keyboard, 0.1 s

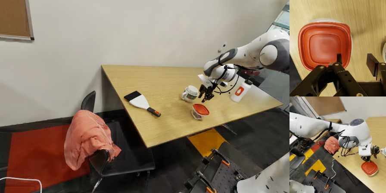R 611 540 906, -1 100 1, -24 -1 97, 47. Camera 671, 17 57 81, 96 -28 0

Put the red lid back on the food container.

> r13 s5 z40
